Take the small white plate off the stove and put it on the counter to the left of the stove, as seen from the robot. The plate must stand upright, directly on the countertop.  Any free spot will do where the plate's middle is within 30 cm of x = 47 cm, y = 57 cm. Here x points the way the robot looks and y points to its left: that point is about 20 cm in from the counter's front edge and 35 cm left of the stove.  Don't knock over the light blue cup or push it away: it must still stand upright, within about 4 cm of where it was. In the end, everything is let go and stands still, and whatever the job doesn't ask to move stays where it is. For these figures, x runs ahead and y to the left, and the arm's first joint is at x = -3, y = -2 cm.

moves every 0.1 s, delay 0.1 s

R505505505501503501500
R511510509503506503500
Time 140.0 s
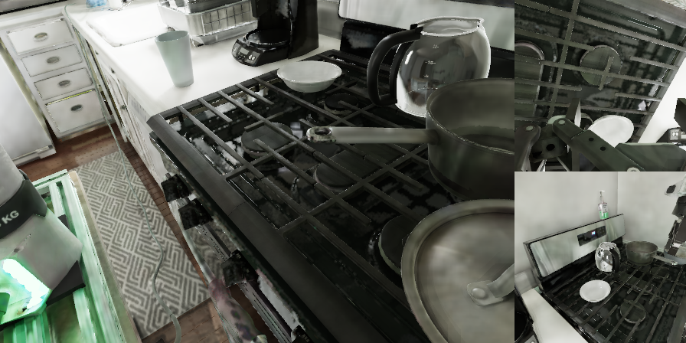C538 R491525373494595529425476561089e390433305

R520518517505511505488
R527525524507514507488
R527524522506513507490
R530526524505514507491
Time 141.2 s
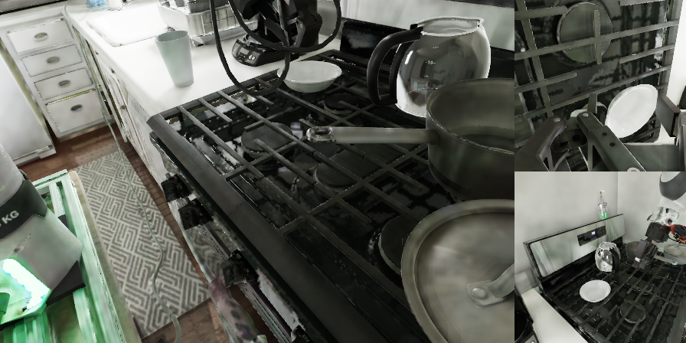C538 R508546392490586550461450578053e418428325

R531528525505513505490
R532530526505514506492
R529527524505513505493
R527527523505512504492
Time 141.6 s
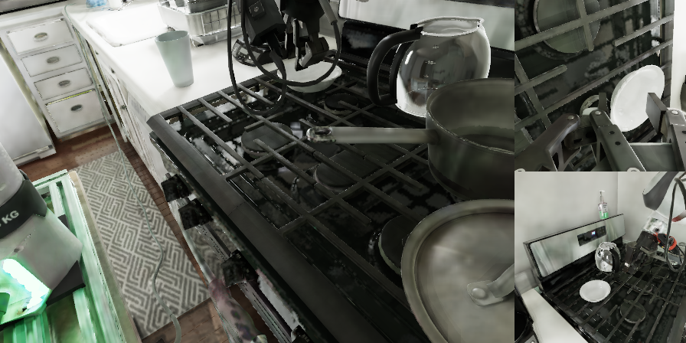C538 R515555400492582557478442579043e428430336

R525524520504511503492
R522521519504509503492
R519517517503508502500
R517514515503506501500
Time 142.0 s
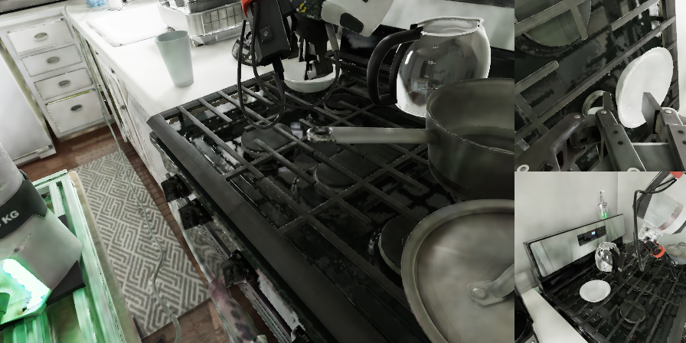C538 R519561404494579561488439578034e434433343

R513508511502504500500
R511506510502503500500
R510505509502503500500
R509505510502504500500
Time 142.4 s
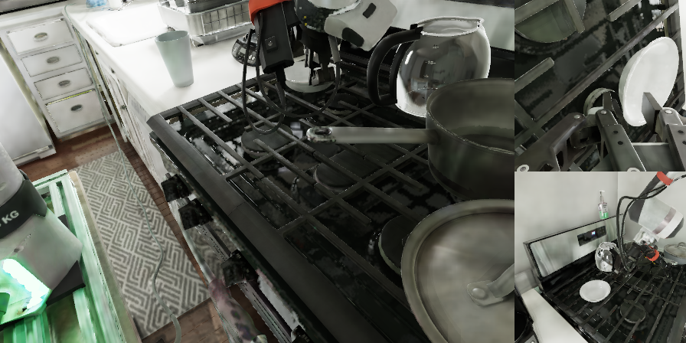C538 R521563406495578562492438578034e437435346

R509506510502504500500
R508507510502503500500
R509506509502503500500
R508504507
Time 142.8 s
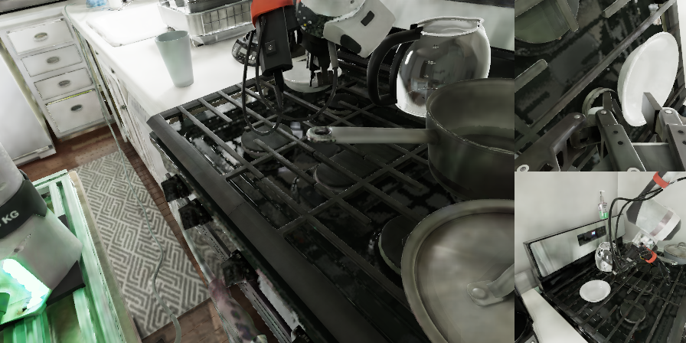C538 R521565408496577563496436577034e438436348

R508502505
R507500504
R506499504
R506498503
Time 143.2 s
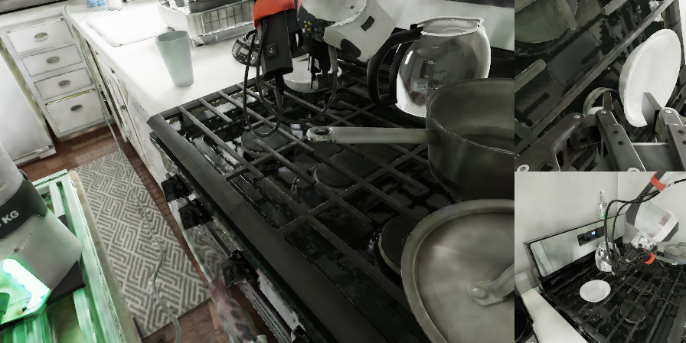C538 R522566409496577564497436577034e439436349

R505499503
R505499502
R503500501
R502500500
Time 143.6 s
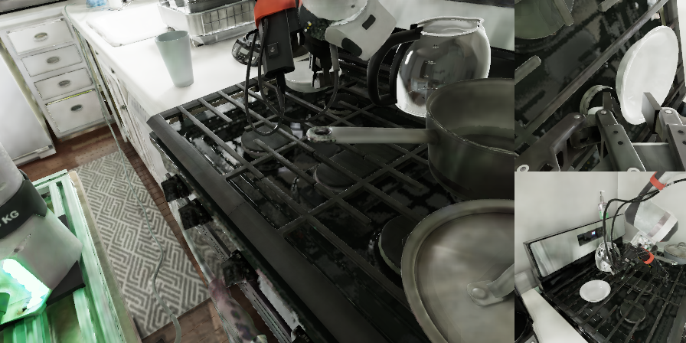C538 R523566409497576564496436576034e440436349

hold
hold
hold
hold
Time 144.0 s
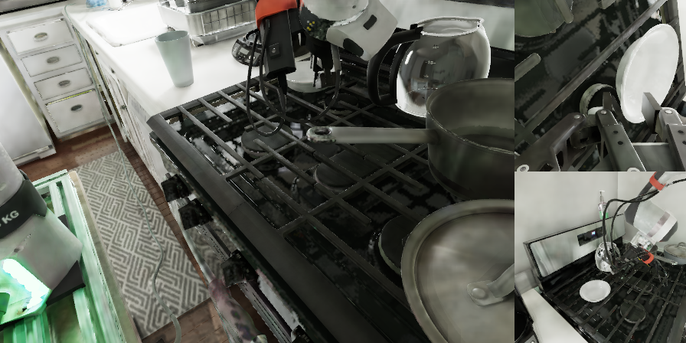C538 R523566410497576564496436576034e440437350

hold
R500505505499500501500
R500510510498500503500
R499516515497500504500
R499519517497501505500
R500520516497501505500
R501518514497501504500
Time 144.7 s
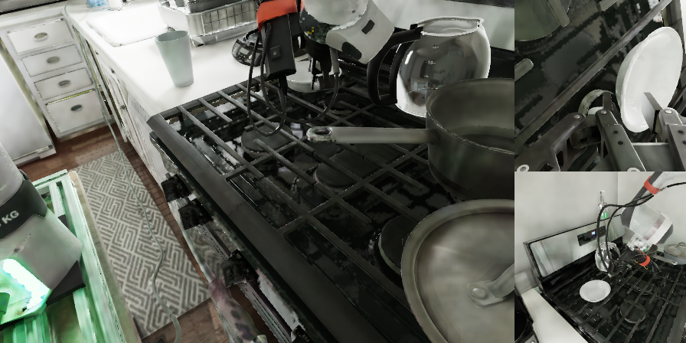C538 R522570413494577563497437577034e442439353

R501514512497501504500
R501511510498502503500
R500508509499502502500
R500508508
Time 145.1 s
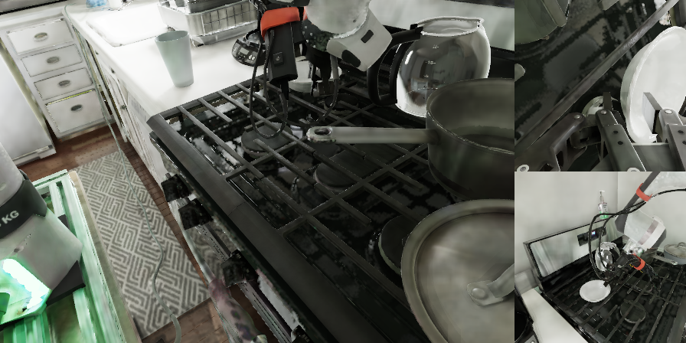C538 R522574416493578562498438578034e445441356

R499508508
R500507507
R500505505
R500503504
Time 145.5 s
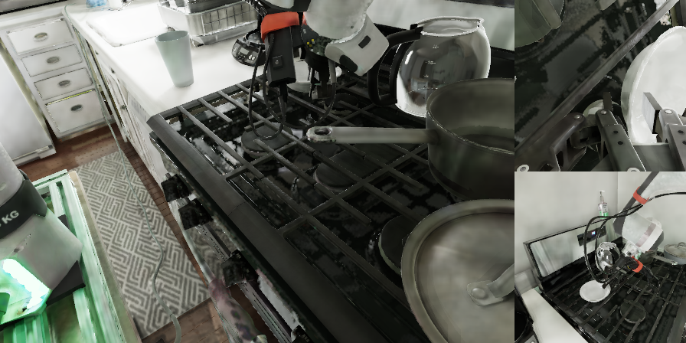C538 R522576418492578562500438578034e445442358

R500502502
hold
hold
hold
hold
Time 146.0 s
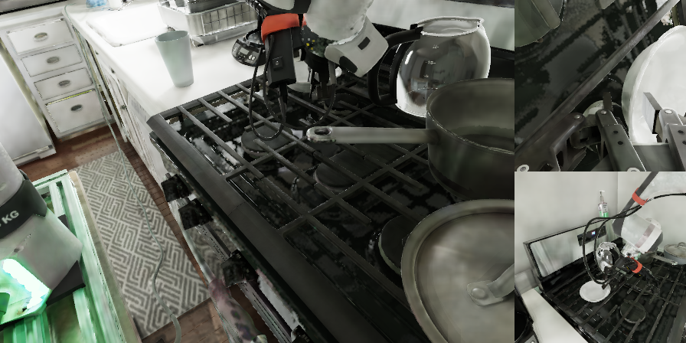C538 R522576418493578562500438578034e446443358

hold
hold
hold
hold
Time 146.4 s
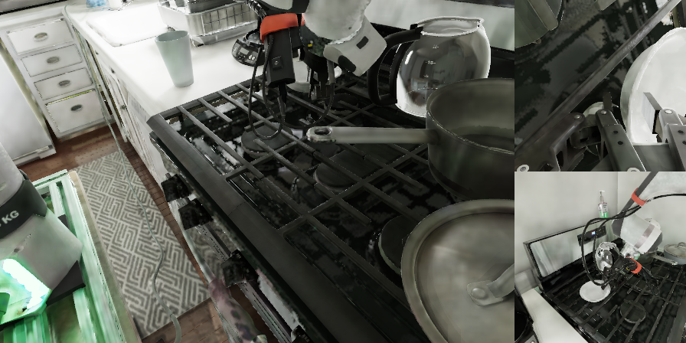C538 R522577419493579561499438579034e445443359

R501499499500500501466
R500499500500500501466
R500499501500500501468
R499500501500499501478
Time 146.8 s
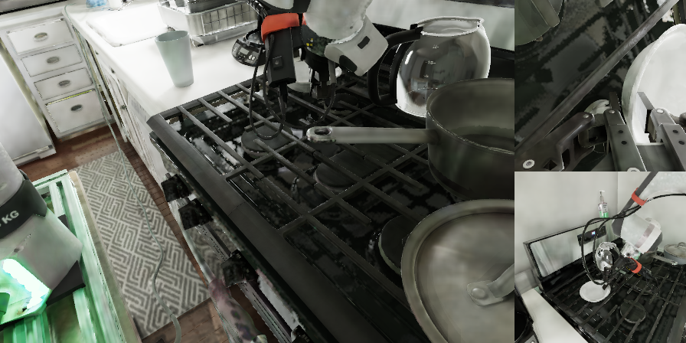C538 R523576418493579561500438579013e445443359

R499500500500499501487
R499500500500499501494
R499500500500499501494
R499500500500499501494
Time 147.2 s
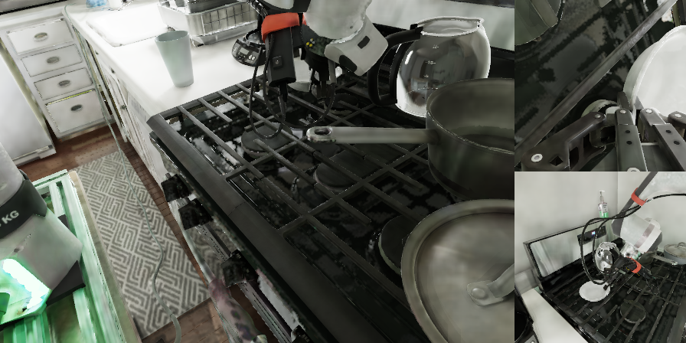C538 R523576419493579561500438579006e445443359

hold
hold
hold
hold
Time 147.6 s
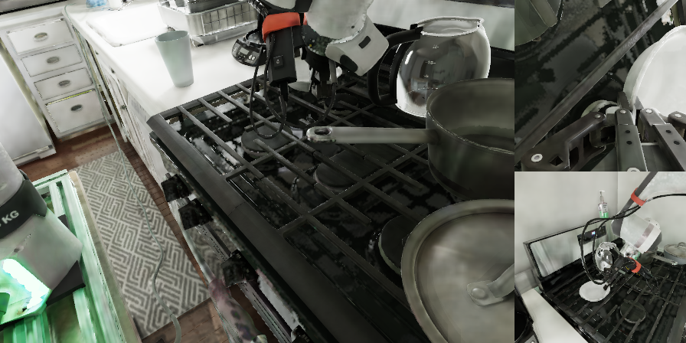C538 R523576419492579561500438579006e446443359

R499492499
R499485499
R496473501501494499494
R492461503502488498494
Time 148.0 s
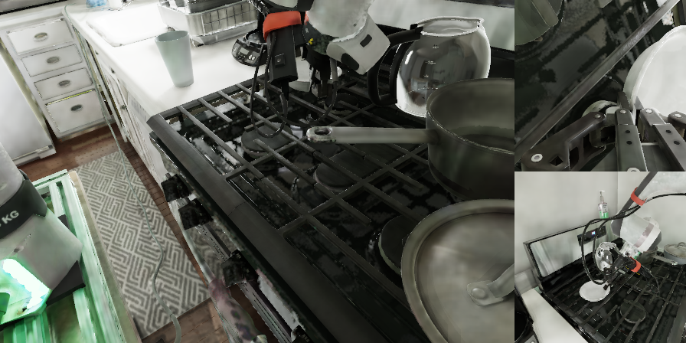C538 R522575418489579560497440580006e445442358

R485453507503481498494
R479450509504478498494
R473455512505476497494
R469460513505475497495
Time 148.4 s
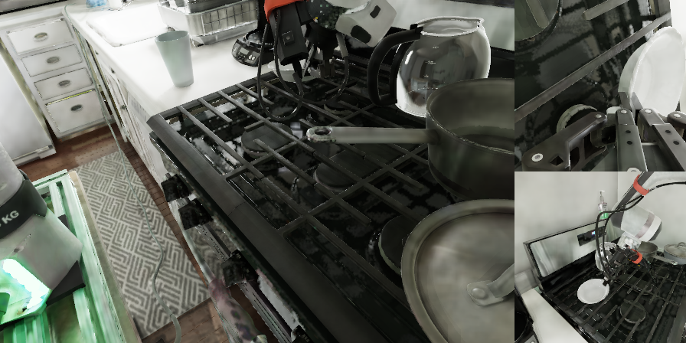C538 R518565420478579558482439577000e443440355

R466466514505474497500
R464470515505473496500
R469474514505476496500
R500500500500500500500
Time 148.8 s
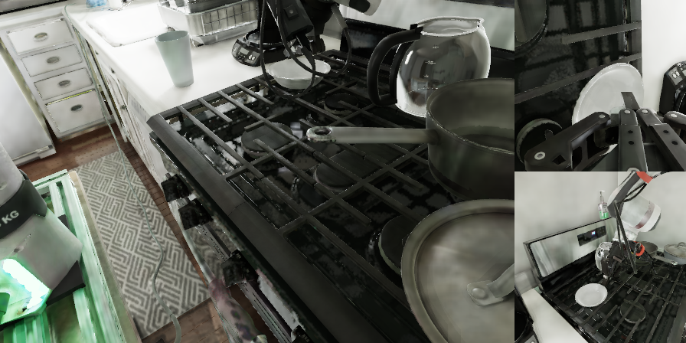C538 R509557424465577553463437568000e441438353

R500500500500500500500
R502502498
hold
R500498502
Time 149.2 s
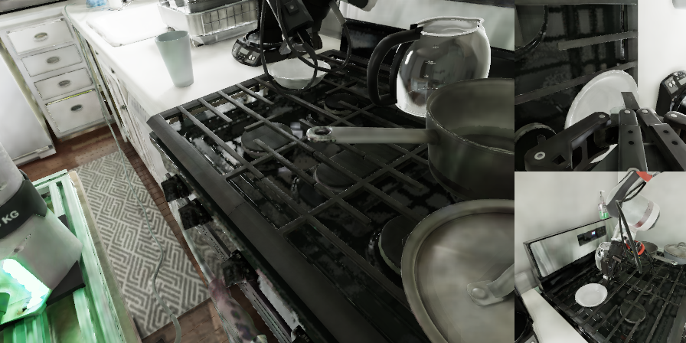C538 R509557424464578552464437569000e440438353

R500498502
R500498502
R504502499501505499514
R508506496500511499513
R513511492500518498526
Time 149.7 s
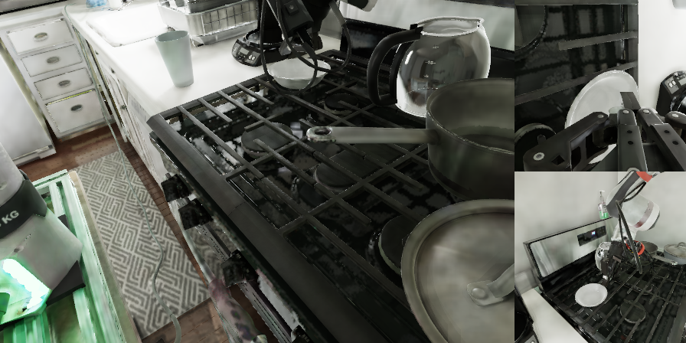C538 R511558423467578553466438571013e441438353

R514515489500523499517
R513516487500525499516
R512515486500527500510
R510516490499527500500
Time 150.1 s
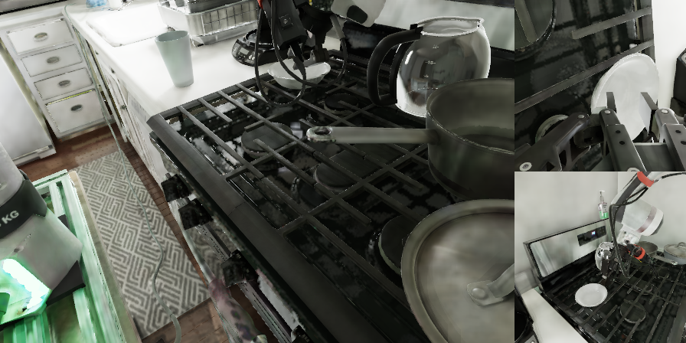C538 R515563420478579557480439577029e441438353

R508517493499527500500
R503518501500520500500
R499518507500513499500
R498517509499508499500
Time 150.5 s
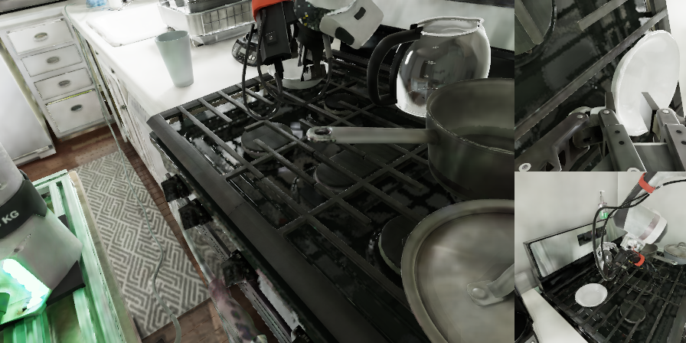C538 R517568420489579560496439579030e441438354

R499517508499505499500
R500514505499504499500
R502512504500504499500
R504511505500503498500
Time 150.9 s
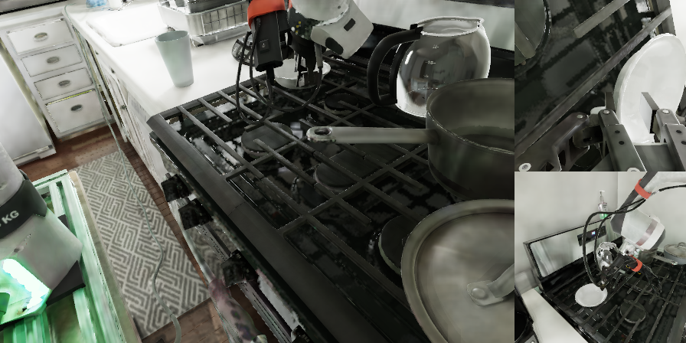C538 R516572422489579560498439580030e441439356

R504510506500503498500
R504511507500502497500
R504512507500502497500
R505511505500502497500
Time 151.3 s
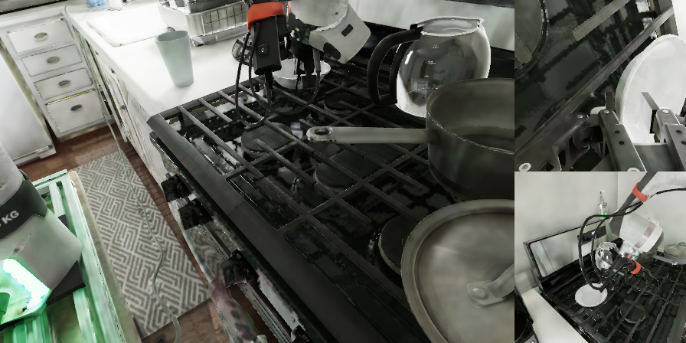C538 R515574424490579560498439579030e442440358

R505508503499502497500
R505506502499502498500
R505504501500502498500
R505503501500502498500
